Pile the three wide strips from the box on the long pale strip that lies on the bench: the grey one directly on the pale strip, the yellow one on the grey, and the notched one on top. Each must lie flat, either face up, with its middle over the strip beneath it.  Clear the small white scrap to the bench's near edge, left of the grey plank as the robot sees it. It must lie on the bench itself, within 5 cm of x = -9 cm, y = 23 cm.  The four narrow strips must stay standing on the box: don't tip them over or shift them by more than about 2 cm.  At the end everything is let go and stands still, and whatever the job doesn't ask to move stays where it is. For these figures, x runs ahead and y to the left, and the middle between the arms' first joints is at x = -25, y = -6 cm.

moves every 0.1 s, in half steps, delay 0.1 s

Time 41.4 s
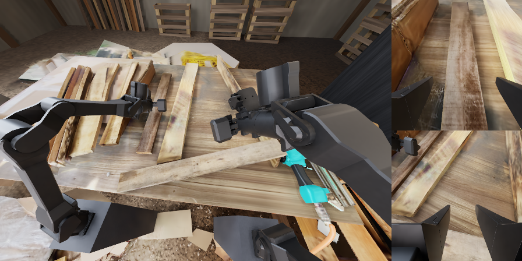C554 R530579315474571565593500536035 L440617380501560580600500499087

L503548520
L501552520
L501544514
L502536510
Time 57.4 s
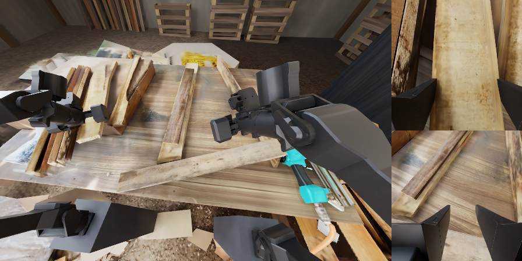C554 R530579315474571565593500536035 L391598331479583552593500537069

L498472502532500511490
L498474502530500511490
L498476502528498511490
L498480500524498509490
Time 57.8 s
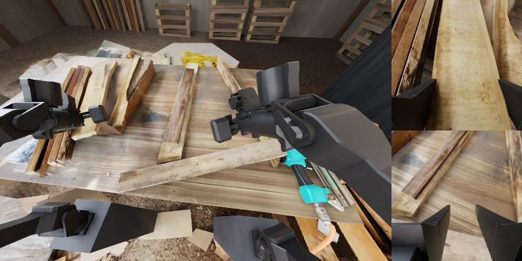C554 R530579315474571565593500536035 L390594331473569567593500537069

L500482500520500507490
L500484500516500505490
L498488500512498504490
L498490502508498502490
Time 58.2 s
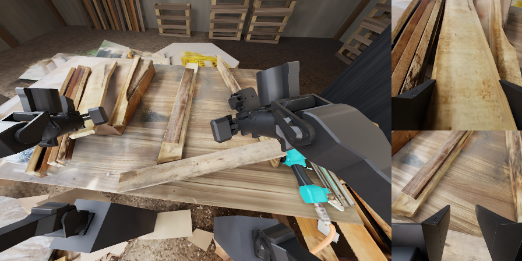C554 R530579315474571565593500536035 L391593331471560574593501536069

L500488502
L498490502
L498488502
L500488502
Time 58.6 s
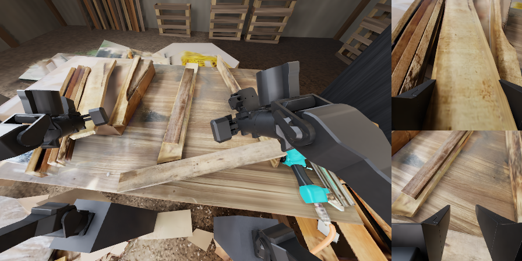C554 R530579315474571565593500536035 L391593331470559575593501537069

L500490502
L498494502
hold
hold
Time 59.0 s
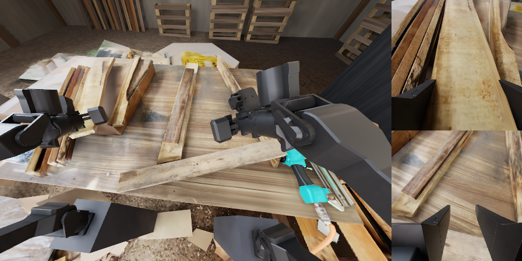C554 R530579315474571565593500536035 L390591331470558576593500537069

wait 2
L512500504500504500490
L526500509500506500490
L545504516500510500490
L557504522500514500490
L575504529502518500490
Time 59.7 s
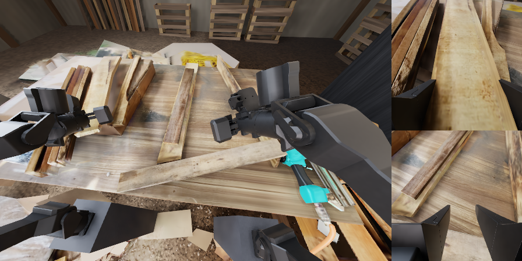C554 R530579315474571565593500536035 L397592333474558577595500532069

L591504533502520498490
L605506538502522500490
L611506540502524500490
L612510542500526500490
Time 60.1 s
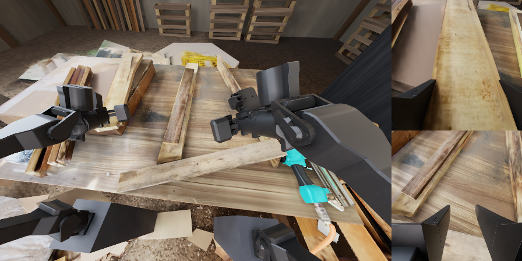C554 R530579315474571565593500536035 L415593340485557581598500518069

L612508542502526498490
L611518540502524500490
L611524538502522500490
L609534540500518500490
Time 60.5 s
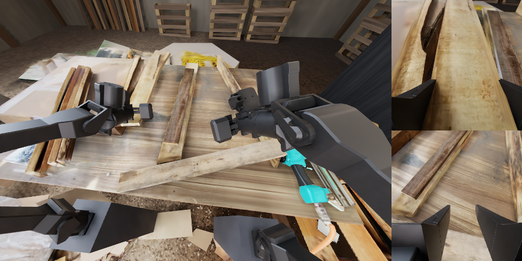C554 R530579315474571565593500536035 L437596349499556583600500501069

L605540538500518500490
L597542536502516500490
L589542533502514500490
L577538529500510500490
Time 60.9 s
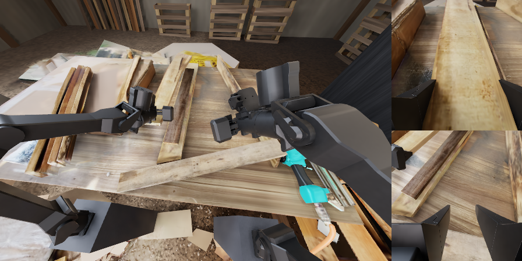C554 R530579315474571565593500536035 L457604356509555583599500489069

L569532527500510500490
L545538522500506500490
L525544519502504500490
L512540512
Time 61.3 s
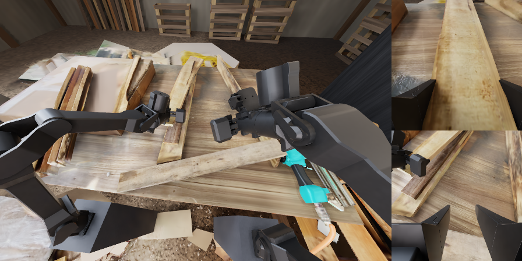C554 R530579315474571565593500536035 L469612361514555582599500483069

L504534508
L500524504
L500520502
L500512500498500500517
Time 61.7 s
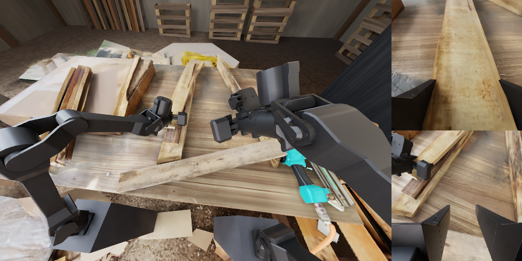C554 R530579315474571565593500536035 L470619362514555582599500483069

L502506498498500500517
L500502498500500500517
L498510498
L498516496
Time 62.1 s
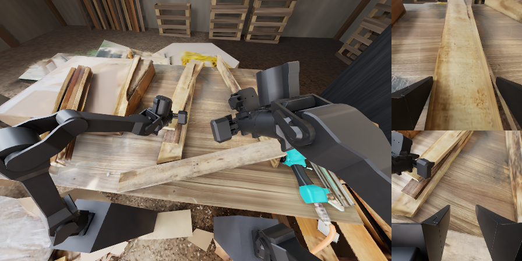C554 R530579315474571565593500536035 L470617363515552584599499484086

L498514494
L498508496
L498506498
hold
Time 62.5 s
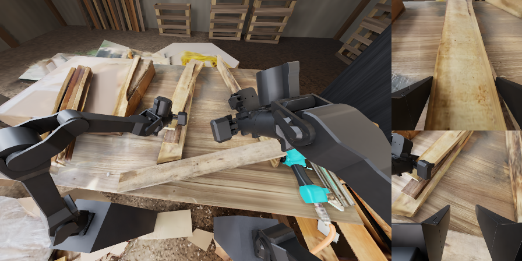C554 R530579315474571565593500536035 L470618363514553583599499483086

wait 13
L500484498
L500470496
L494446496
L488432500
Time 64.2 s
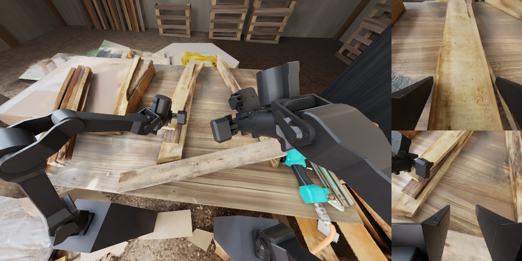C554 R530579315474571566593500536035 L470615362514554583599500483086

L459438516498494500500
L437452532498492500500
L408456547498488502492
L398452554496486502492
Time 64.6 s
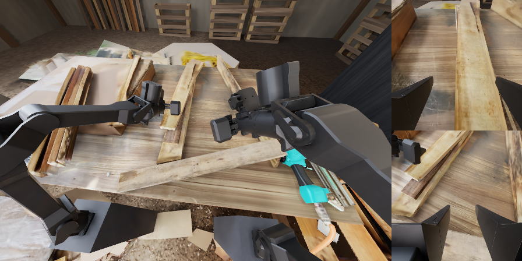C554 R530579315474571566593500536035 L460604367511555583599499488083

L388450560496484500495
L382452562496484500500
L378464561496486502495
L378470563496486502500
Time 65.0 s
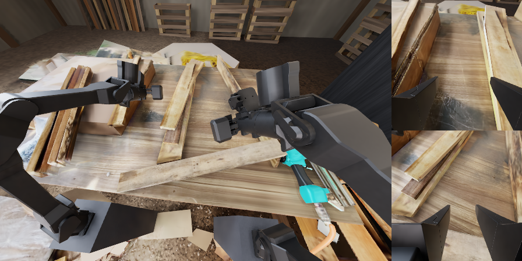C554 R530579315474571566593500536035 L438594379502557582600499499072

L384484560496486500500
L390488556498486500500
L406498551498490500500
L416502545498492502500
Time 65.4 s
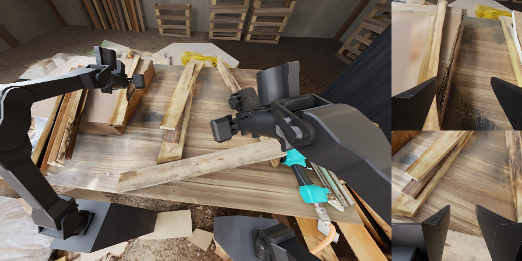C554 R530579315474571566593500536035 L414591391493559580600499509073

L435504536498494502500
L445504530498494500500
L461504521
L471502515500496500500
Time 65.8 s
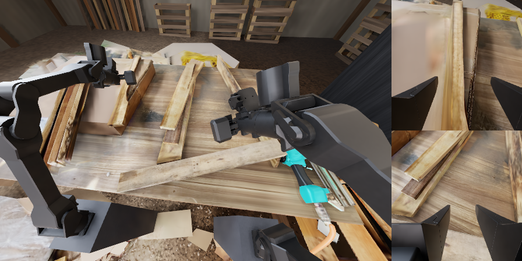C554 R530579315474571566593500536035 L401593398489561579599500514073

L486502507
hold
hold
hold
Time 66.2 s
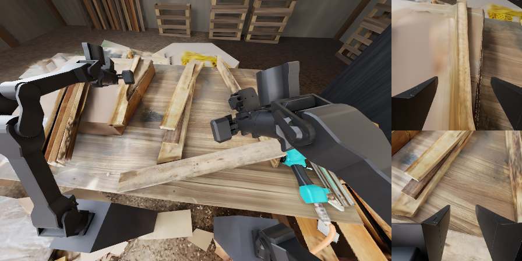C554 R530579315474571566593500536035 L399593399489561579599499515073

hold
L500510506
L497520514
L497532522
L497540524
L497540518
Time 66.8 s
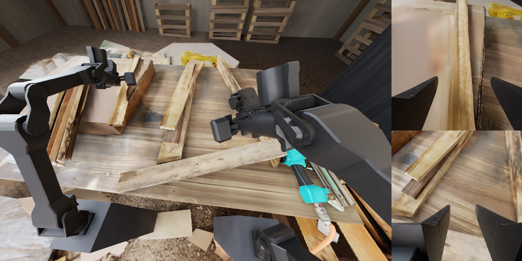C554 R530579315474571566593500536035 L399598402489561579599500515073

L497536514
L500530508
L500524506
L500512504500502500460
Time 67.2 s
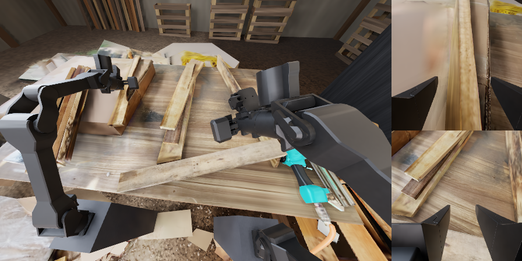C554 R530579315474571566593500536035 L398605404488561579599500515073

L500504502500502500460
L500500500500500500460
L500500500500500500460
L498500500500500500460
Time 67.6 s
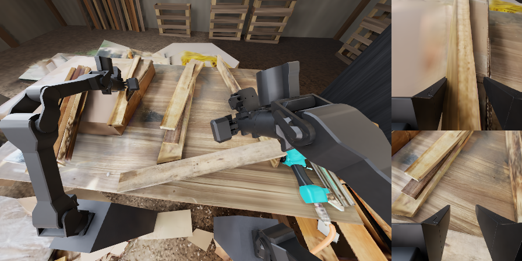C554 R530579315474571566593500536035 L398606404490561579599499514045

L498500500500500500460
L500488498
L500476496
L500464496
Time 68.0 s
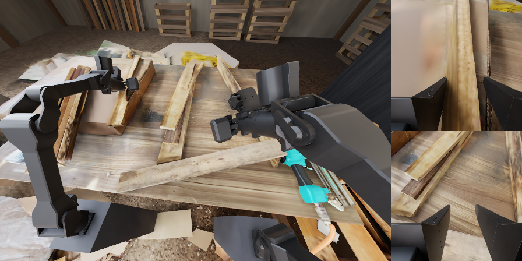C554 R530579315474571566593500536035 L398605404490562578599500514045

L500456496
L500460496
L502470496
L500484500
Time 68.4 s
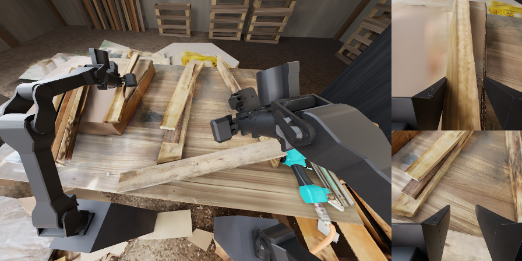C554 R530579315474571566593500536035 L398599403490562578599500514045

L500490500
L500494500
hold
L500494502
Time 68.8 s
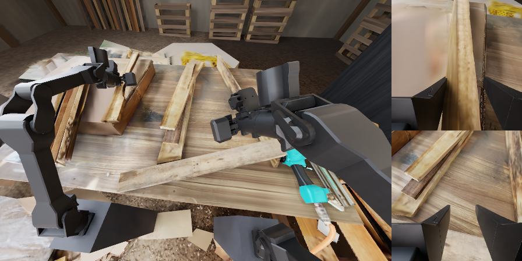C554 R530579315474571566593500536035 L398598403490562578599500514045

L498492502
L500494500
L502500500
hold
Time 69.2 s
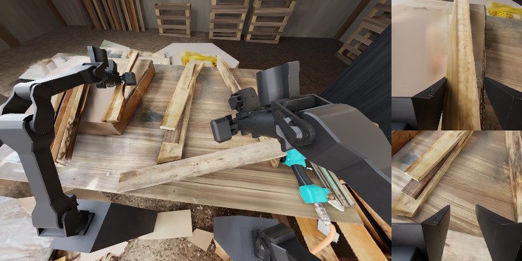C554 R530579315474571566593500536035 L398598403489561578599500514045

hold
hold
hold
L514502499
L528502495500502500490
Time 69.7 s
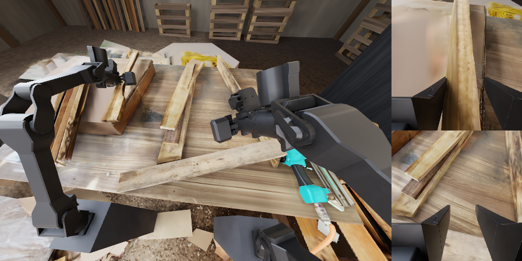C554 R530579315474571566593500536035 L398597403489561578599500514045

L552504492500508500490
L568504491500510500490
L591506487500512500490
L605508486500514500490
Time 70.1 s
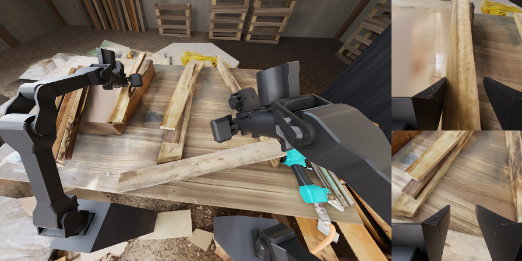C554 R530579315474571566593500536035 L410599402493562579600500508045

L611510484500514500490
L613510484500514500490
L611510484500512500490
L613510484500510498490
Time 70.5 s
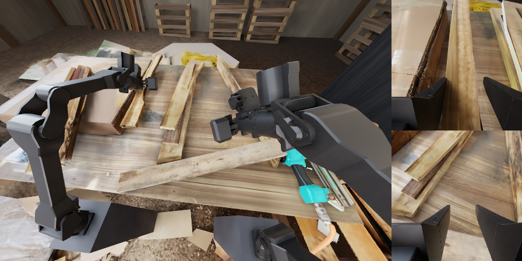C554 R530579315474571566593500536035 L432600399501562579600500498045

L613512484500510498490
L613512484500508500490
L611512484500508500490
L607510484500506500490
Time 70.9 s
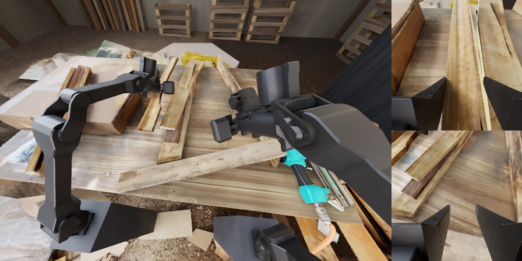C554 R530579315474571566593500536035 L454603396507561579600500492045

L593510487500504498490
L580510489500504500490
L554522498
L536536505
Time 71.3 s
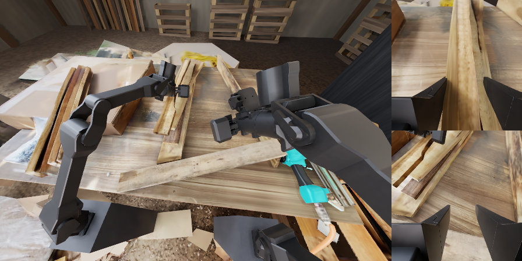C554 R530579315474571566593500536035 L472606393510561578599500488045

L514536511
L502532510
L500522504
L500520502
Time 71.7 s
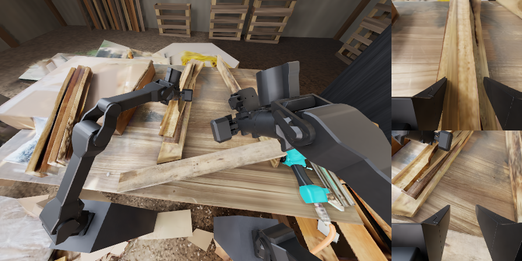C554 R530579315474571566593500536035 L475612395509562578599500488045

L502510500500502498524
L502502500500502498524
L502500500500500500523
hold
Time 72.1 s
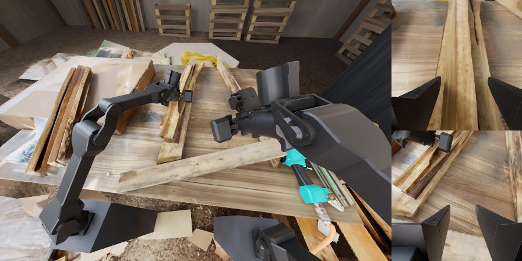C554 R530579315474571566593500536035 L475614395510561579599499488067

hold
L500504498
L500504498
hold
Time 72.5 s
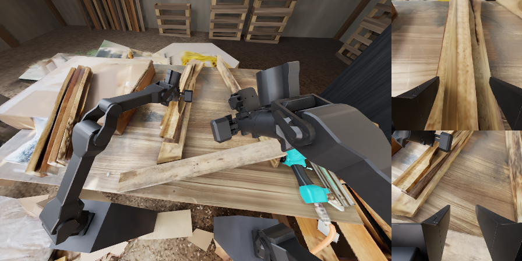C554 R530579315474571566593500536035 L475614395510561579599500488069

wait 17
L500486498
L500470494
L494446490
L491428484
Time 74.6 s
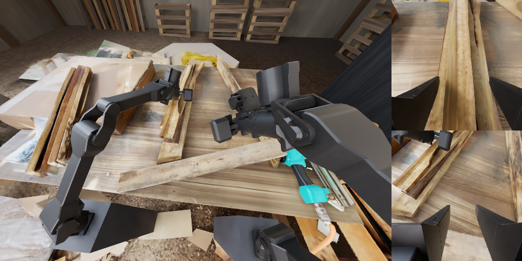C554 R530579315474571566593500536035 L475610394510561578599500488069

L467436463498502500500
L448448444498504500500
L429458425496506502500
L419452415496508502500
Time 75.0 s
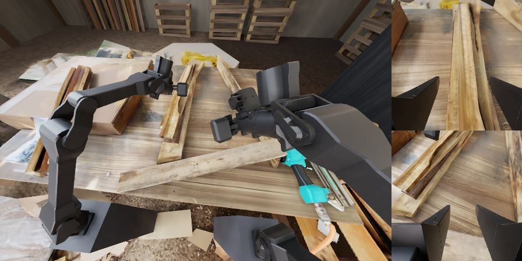C554 R530579315474571566593500536035 L468598386511562577599500486069

L419448413496508502500
L423450417496506502500
L433458427496506502500
L440462436496506502500
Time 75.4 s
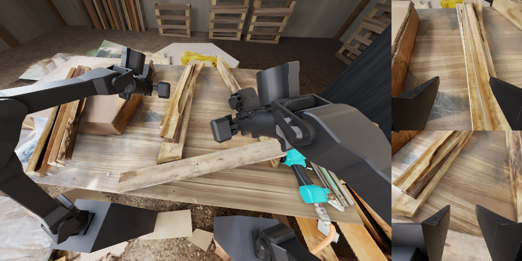C554 R530579315474571566593500536035 L452587369514564575598500482069

L452470448
L460474456498504500500
L471484471
L479490479
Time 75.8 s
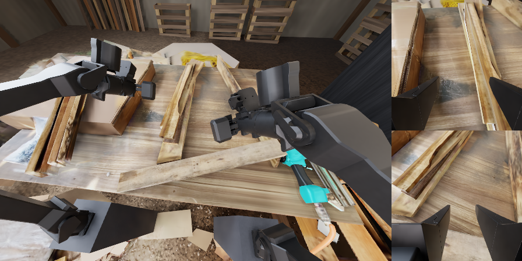C554 R530579315474571566593500536035 L443580359516566574598500479069

L490494490
L498500496
hold
hold
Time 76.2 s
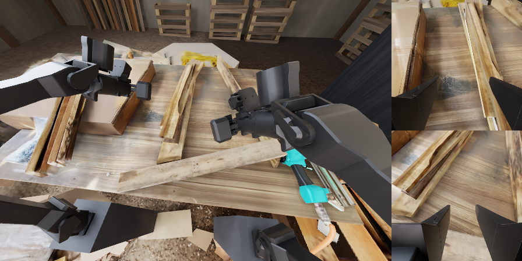C554 R530579315474571566593500536035 L441579357516566573598499479069

hold
hold
hold
hold
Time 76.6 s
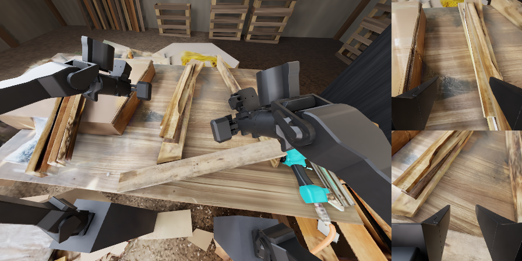C554 R530579315474571566593500536035 L441579357516566573598499479069

hold
hold
hold
hold
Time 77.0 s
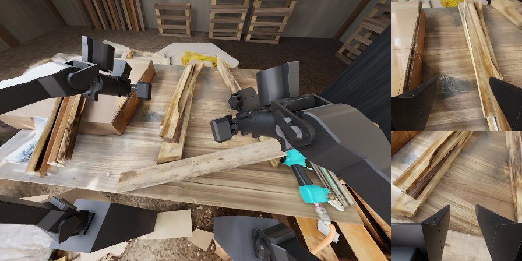C554 R530579315474571566593500536035 L441579357516566573598499479069

hold
hold
hold
hold
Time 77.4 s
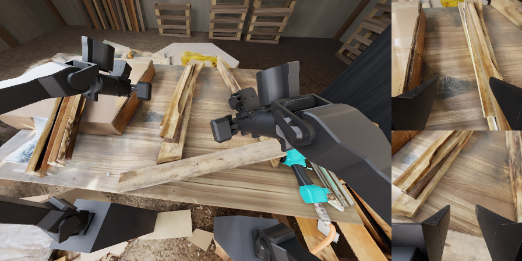C554 R530579315474571566593500536035 L441579357516566573598499479069

done
